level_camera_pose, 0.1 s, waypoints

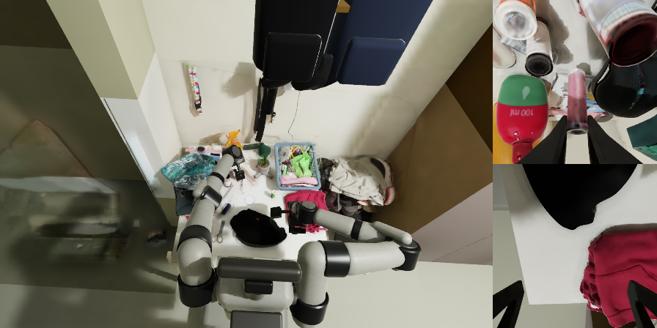R 232 1067 436, 0 100 -1, 4 1 100, 89. L -59 1120 778, -35 88 32, -88 -19 -44, 17. Camera 1215, 2 82 57, 100 -3 0
R558767359500600499504501600089 L485780445465588532412481456017

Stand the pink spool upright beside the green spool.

L484781445464588531413480455003
